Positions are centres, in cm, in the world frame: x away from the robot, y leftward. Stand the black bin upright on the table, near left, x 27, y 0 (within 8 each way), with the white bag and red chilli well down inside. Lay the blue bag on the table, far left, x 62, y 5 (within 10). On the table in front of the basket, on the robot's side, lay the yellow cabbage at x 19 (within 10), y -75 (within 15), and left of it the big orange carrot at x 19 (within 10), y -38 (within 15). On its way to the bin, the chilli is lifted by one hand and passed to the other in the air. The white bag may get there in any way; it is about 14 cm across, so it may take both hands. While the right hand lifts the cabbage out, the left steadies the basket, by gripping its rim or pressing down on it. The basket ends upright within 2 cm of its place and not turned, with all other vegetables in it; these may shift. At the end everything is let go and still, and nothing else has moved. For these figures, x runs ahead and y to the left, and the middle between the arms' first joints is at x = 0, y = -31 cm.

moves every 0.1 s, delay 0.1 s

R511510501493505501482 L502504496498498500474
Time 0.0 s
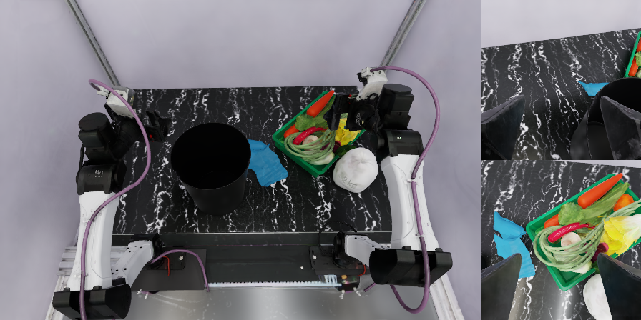C559 R569654384475542587597509523086 L437646376531515594595487471086

R522520503487510502482 L504507491496496500474
R531528504481514503488 L506510487494494501481
R537528505479517503500 L506512484493492501500
R538524503480518503500 L503513485493490500500
R537521501481518503500 L501514486492488500500
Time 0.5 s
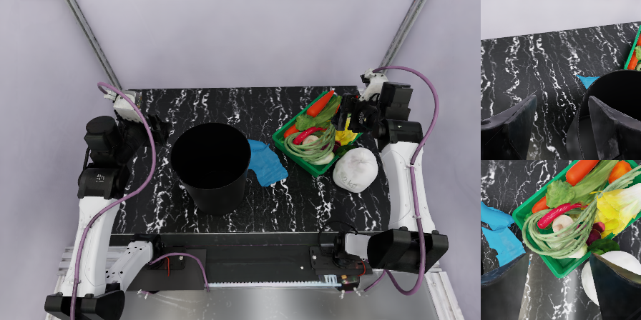C559 R578665386485560578598516507069 L441649372529521593596488473060

R537522500480519503500 L499515487492488500500
R537523500479519502500 L499515487491487500500
R537525500479519502500 L498514486492487500500
R538525499479519502500 L498513486492487500500
R538525498479519502500 L497510485493487500500
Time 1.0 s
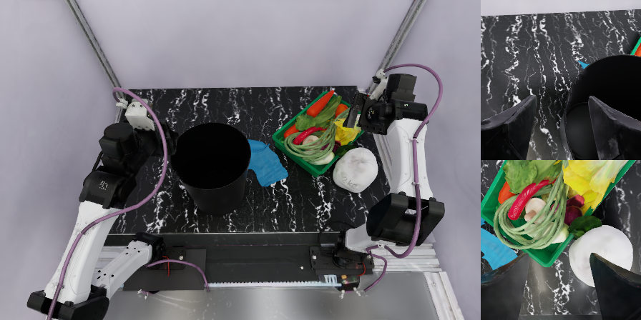C559 R591677388497579561597518482069 L444655366520531593598487483060

R538524498478519502500 L496509485494486500500
R538524497478519502500 L497507485494486500500
R537525496478519502500 L497505486495486500500
R527517494484514501500 L493500491497487499500
R524514493485513501500 L492496492498488499500
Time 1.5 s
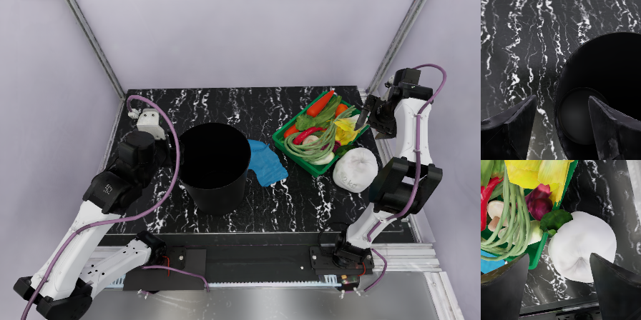C559 R605689390505592538590513458069 L447661360511541591599489493060

R521511493486512501500 L493494492499488498500
R523509496487512500500 L497495492499490498500
R518508495489510500500 L497495494500492499500
R515508492489509500500 L495495496500492499500
R513504492491508500500 L495493497500493499500
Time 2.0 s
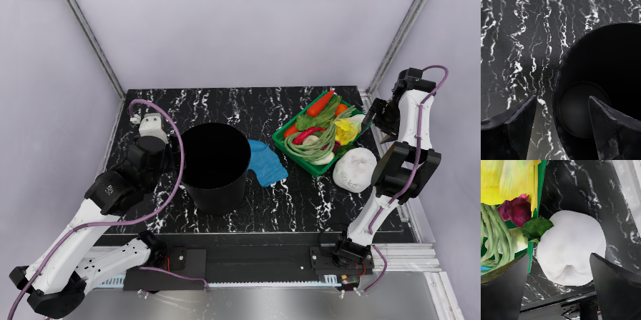C559 R610694390506597525585508448069 L447662357505544590599489500060

R514503494492507499500 L497492497500494499500
R514504494492507499500 L498492497500494499500
R512505494492506499500 L498493497501495499500
R512504495492506499500 L498493497501495499500
R512503494493506499500 L497492497501495498500
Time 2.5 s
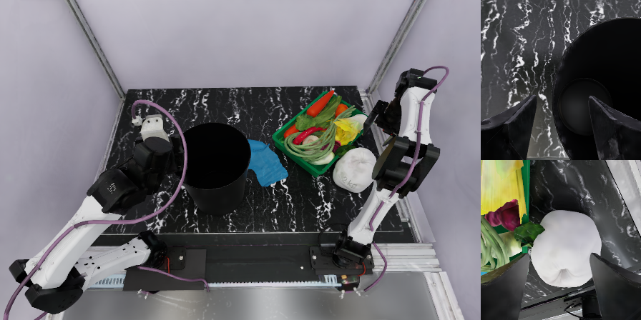C559 R614697390506598517582505442069 L447664356501546589599489504060

R512502494493506499500 L497492497501495499500
R509500493494505499500 L497491498502495499500
R507498494496504499500 L497491499502496499500
R505497493497503499500 L496490500502496499500
R504497494497502499500 L496490501502497499500
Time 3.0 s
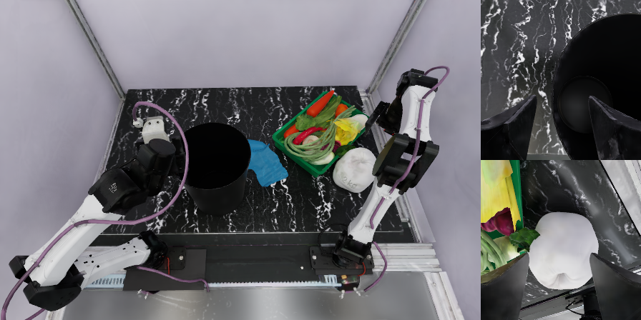C559 R615698390507599513580503439069 L447664355500547588599489506060

R504497494497502499500 L496489501503497499500
R504497494497502499500 L496489501503497499500
R504497495498502499500 L497491501503497499500
R503499496 L498494501
R502500498
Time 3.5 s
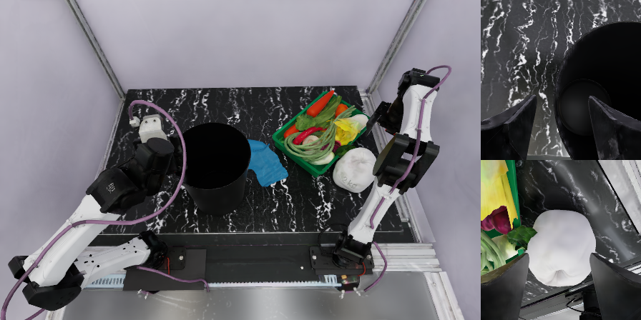C559 R616697389507599511579501438069 L447662355498545589599488508060

hold
hold
hold
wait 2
R500515501499499501500 L500507502498501500491
R500530501497499502500 L500513505497501500491
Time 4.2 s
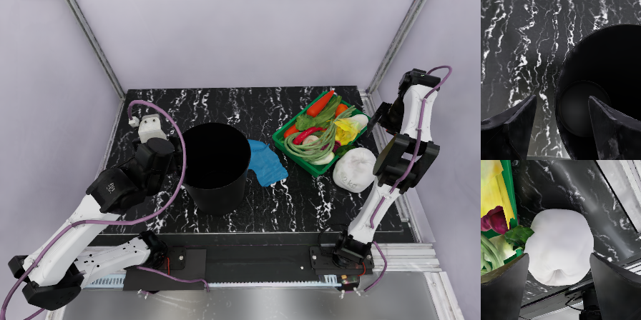C559 R617697389508599510578500438069 L446662355497545589599488509059

R500538501496499503500 L500517507497501500494
R500547502496499504500 L501523509496501500500
R501547505497499504500 L503526510496502500500
R501544505498499504500 L504524510496503500500
R501532506 L505518508498504500500
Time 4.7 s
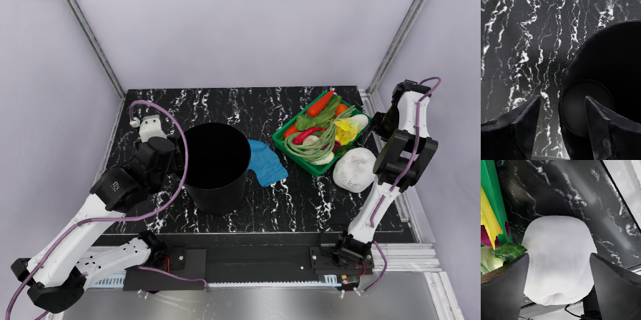C559 R616710388504600503578498438069 L445666357495548588599488512052

R499527505501499503500 L505516507498504500500
R498523504501499503500 L505515507498504500500
R497523503500499503500 L504515507498503500500
R497523502500499504500 L503515507498503500500
R497522501500499504500 L504514506499503500500
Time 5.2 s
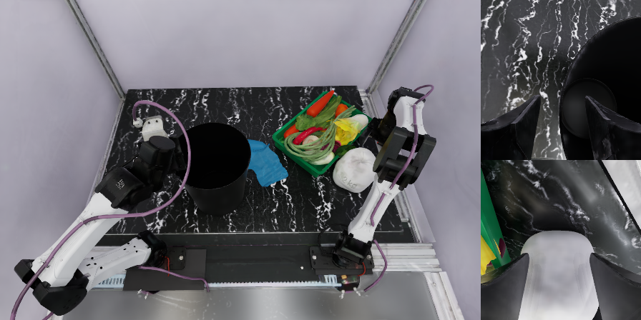C559 R617718389504600501578498437069 L445670359496550587599488511052

R496520500500499504500 L503513505499503501500
R496518500500499504500 L503512505499503501500
R496517501500498503500 L503512505499503501500
R495517500499498504500 L503512505
R495515499499498504500 L502512504
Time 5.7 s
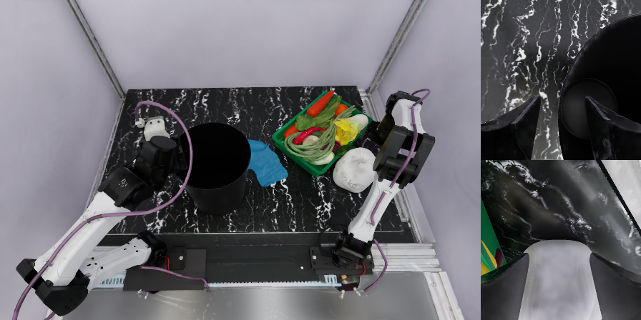C559 R618723389503600500578498437069 L446672360496551586599488511052

R495512499500498504500 L502510504
R495509499500498503500 L502509503
R495507499501498503500 L502508503
R495507498500498503500 L502508503
R495507498500498503500 L502507502
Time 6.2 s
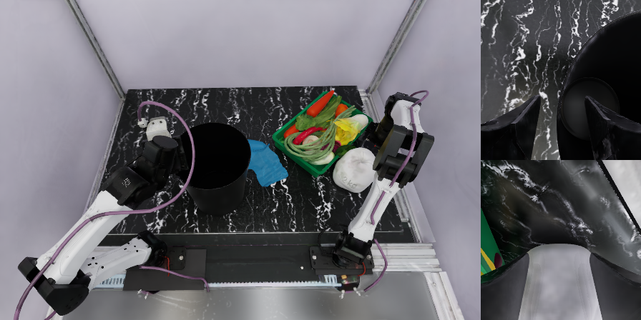C559 R618724389502600499578498437069 L446674361497552586599489510052

R496505499 L501504501
R497503500 L501505499
R499502500 L500505499
L500505498
L499505498
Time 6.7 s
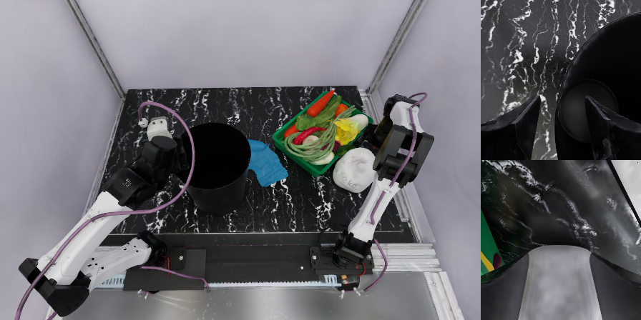C559 R616726389500600499579500438069 L446674361498550586599488509052

L499505498
L499505498
L499505498
L499504498
L499504498
L499504498498500500460
L499503498498500500460
L498503498498499501460
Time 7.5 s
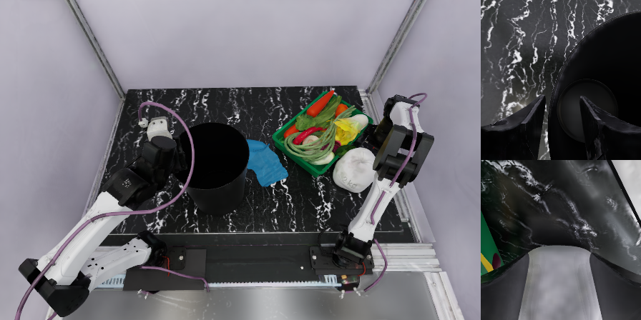C559 R616726389500600499579500439069 L447674361500550587599487508014

L498502498498499501485
L499502498499499501493
L500502499499500500494
L500502499499500500494
L499502499499500500494
L500502499
L500502499
L500502498
L500502499
hold
hold
L499501499
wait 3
R492500491499502501500 L498491510
R485501481498503502500 L497480520
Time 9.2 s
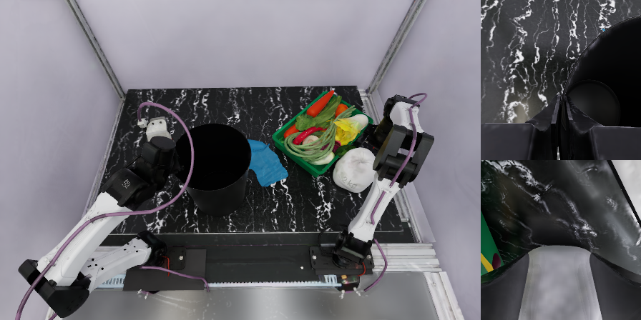C559 R616726389500600499579500439069 L446674361498550586599488509007

R484501479498503502500 L498477523
R482493478500505501500 L500475532
R482487479503507500500 L498472540505503500494
R484486482504507500500 L498474538507502500494
R483487479503509500500 L497471546509502500494
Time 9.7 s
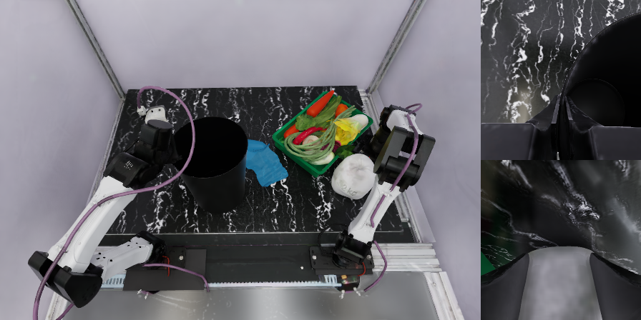C559 R611730378496600493576498435069 L443674368497559581599489512006

R481490478503510501500 L497469551512503500494
R482493480502509501500 L497471547511503501494
R480493477502512501500 L495469552513502501494
R479493477502514500500 L495468555513502502494
R481494479502513500500 L495468550514501502494
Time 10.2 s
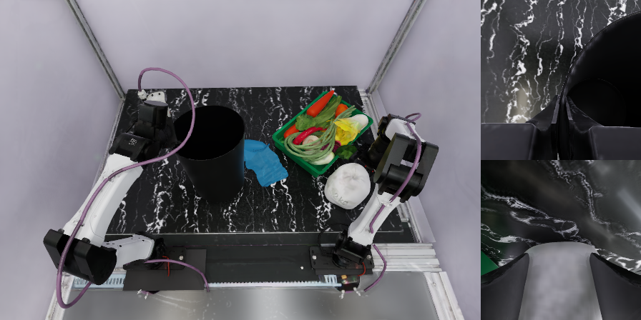C559 R604728368494600492569499427069 L442674380499562578599488511006

R478493478502516500500 L494467555514501502494
R477494479502518500500 L494467557515501503494
R479495481502517501500 L494466553515501503494
R476495481502519501500 L493466557516500503494
R473495481502520500500 L494466559516500503494
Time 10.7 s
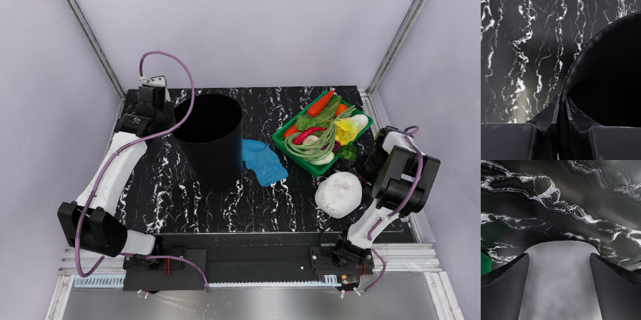C559 R597728357492599493554498416069 L440674394500563577599487511006

R475497483502518500500 L494466555516500503494
R470496484502517500500 L494467559516499503494
R467496486502517501500 L495467560516500503494
R470498488501514501500 L495467555516500503494
R466498490501513501500 L496469558516499503494
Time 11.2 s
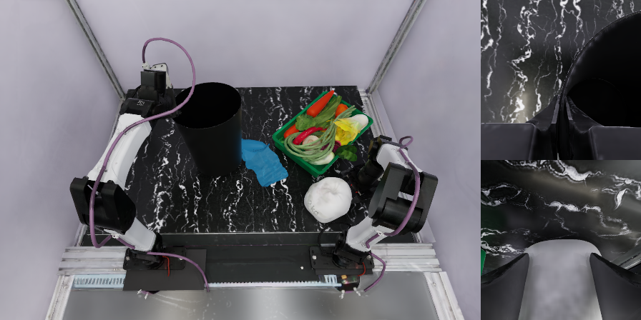C559 R588727349492600495536499407069 L440674408500563578599487510006

R464498492501512501500 L496470559515499503494
R467499492500510501500 L497470554515499503494
R465498493501510502500 L496472557515499503494
R464498494501511501500 L496474556514499503494
R467500494500509501500 L496474552514499503494
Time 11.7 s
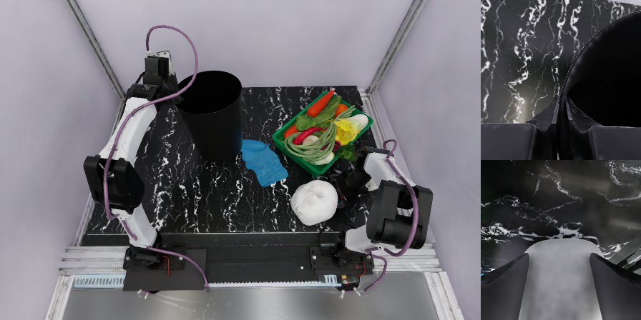C559 R575727345492600497526499403069 L440674424500562579599487510006

R465499494500509502500 L496476553513499503494
R469499495500510502500 L496477548512499503494
R469500494500510501500 L496478549512499503494
R476499495500508501500 L496478539512499503494
R480499497500508501500 L495483532511499503494
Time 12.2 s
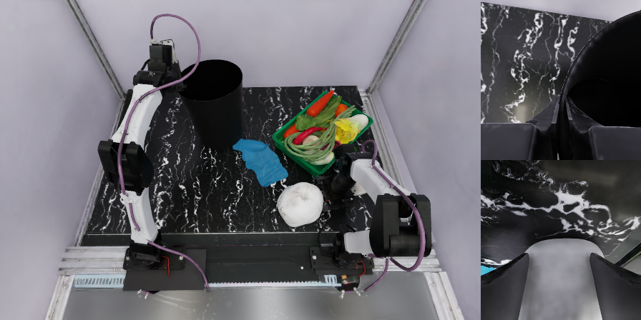C559 R563726343492600498521499402069 L440674438501560580599486509006

R484500498500508501500 L494487526510499503494
R484501496500506501500 L494489527510499503494
R484500496500505501500 L494491528510499503494
R487500498501504501500 L495493528510499503494
R488500498501504501500 L495495528510499504494
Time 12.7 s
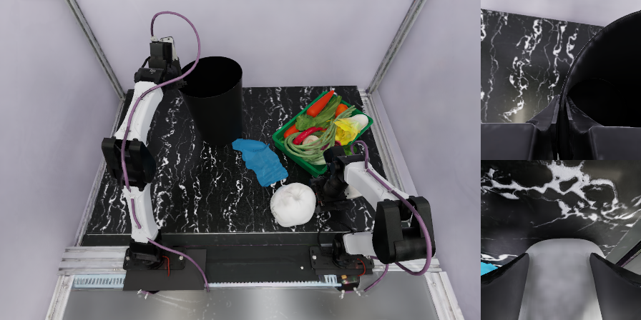C559 R559726342492600497515499401069 L440674440501559581599486509006

R488500498501503501500 L495497527510499504494
R488500498500503501500 L495499527509498504494
R489500498 L494500526508498504494
R493500499 L494499525508498504494
R495500499 L494499522507498504494
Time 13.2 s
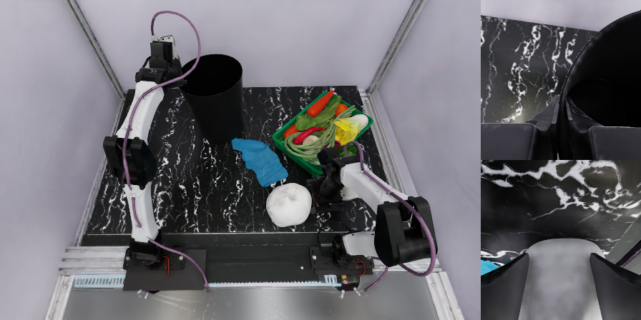C559 R556726341492600498513499401069 L441675443502557582599485508006

R496500499 L494499520507498504494
R496500499 L494499520507498504494
R496500499 L494499519507498504494
R497500499 L494499519507498504494
L494499518506498504494
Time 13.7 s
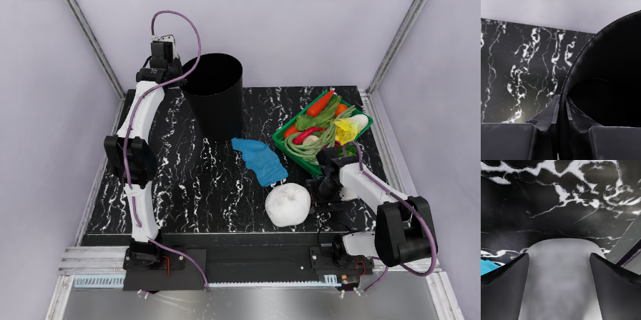C559 R555726341492600498512499401069 L441675445502556583599485508006

L493499514505498504494
L493499510504498504494
L493499508503498504494
L493499508503498504494
L493499508503498504494
L493499508503498504494
L493499508503498504494
L493499508503498504494
L493499508503498504494
L493499508503498504494
L493499508503498504494
L493499508503498504494
L492484509503498504494
L491469509503498504494
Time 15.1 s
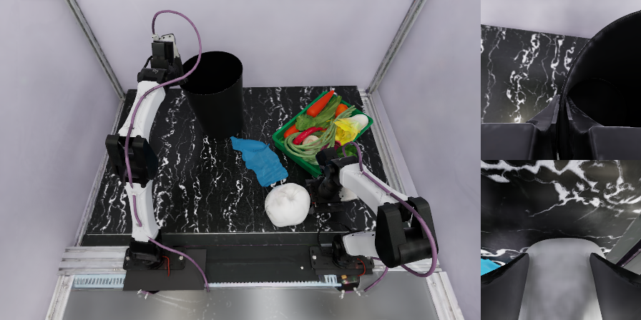C559 R554726341491600498511499401069 L441675447501554584599485508006

L491469509503498504494
L490470504504498503494
L490477499506498502494
L490482498506498502494
L490483498507498502494
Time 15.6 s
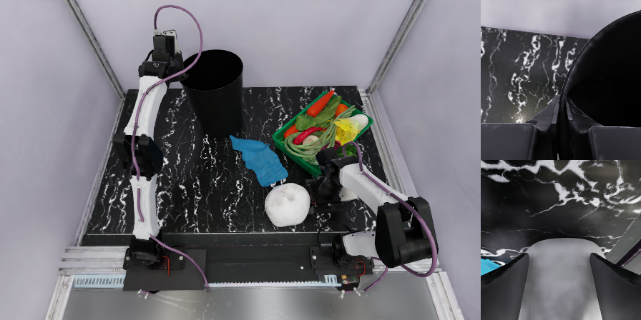C559 R554726341491600498511499401069 L441674450501557582599487508006

L490486499506498502494
L491489500506498502494
L491492501505498502494
L491493501505498502494
L491496502505498502494
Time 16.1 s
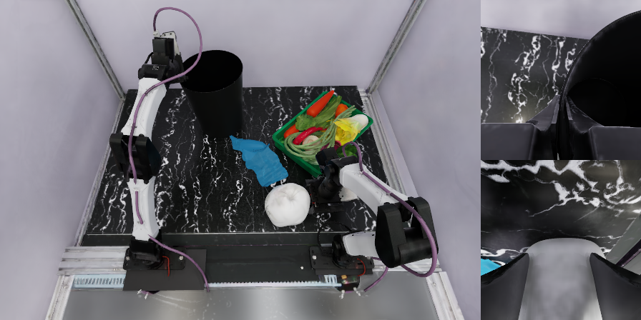C559 R554726341491600498511499401069 L441675449501555583599487508006

L491498502504498502494
L491500503504498502494
L491500504503498502494
L492500504503498503494
L492500503502498503494
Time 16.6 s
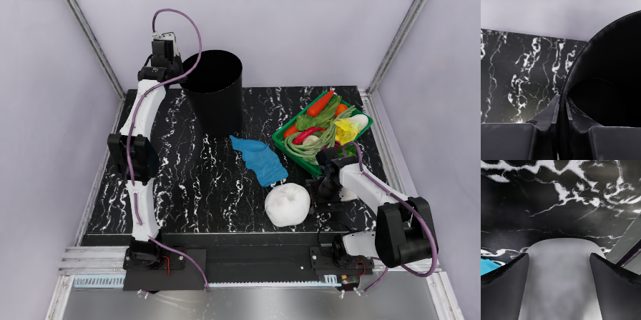C559 R554726341491600498511499401069 L440675449501553584599486507006

L492500503502498503494
L492500503502498503494
L492500503502498503494
L492500503502498503494
L492500503502498503494
L492500503502498503494
L492500503502498503494
L492500503502498503494
L492500503502498503494
L492500503502498503494
L492500503502498503540
L492500503502498503540
L493500503502498503540
L494499502502498502517
L494499502502498502513
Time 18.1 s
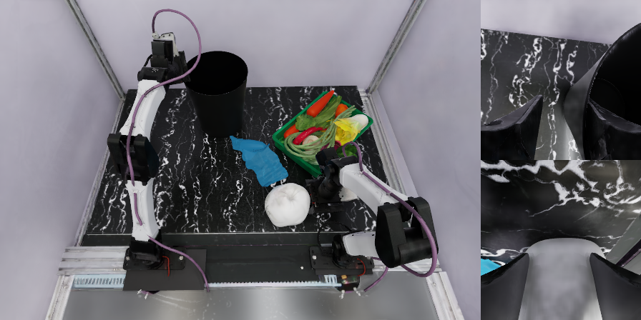C559 R554726341491600498511499401069 L439675449500553585599487508050

L496498501502499502507
L498498501
L498498500
L499498500
R512488501501495499500 L500477489504500502500
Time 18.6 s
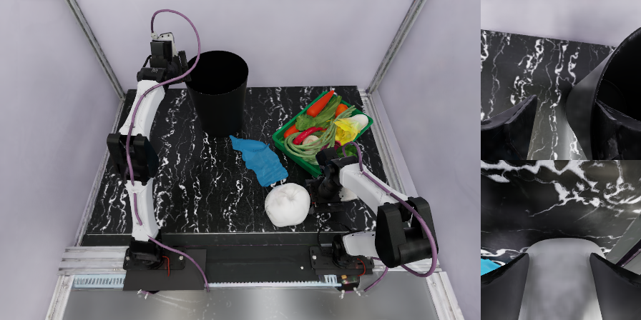C559 R554726341491600498512499401069 L439675449500553585599487509059

R523476502502490498500 L502455479507501503500
R523473504503487497500 L512452469506505504500
R518475504504485497500 L522448462505510504500
R512482500503483496500 L532443458506514504500
R510490498501487495500 L530442468508512502500
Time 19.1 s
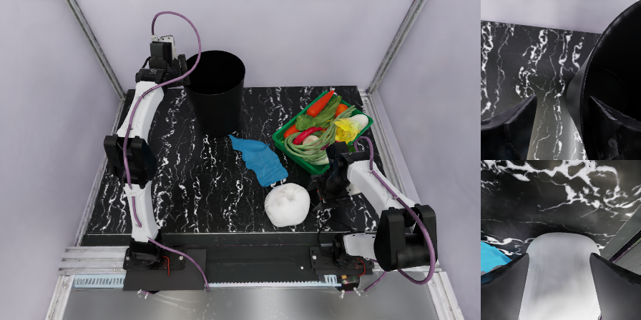C559 R559720342490600501522503403069 L439675443499557582599491507060

R509492500501492496500 L524442477511510500500
R509491504502492495500 L526444477510511500500
R509490505503490495500 L532445471509514500500
R509487506504488494500 L543442463508518501500
R508490506504491495500 L538440469510516499500
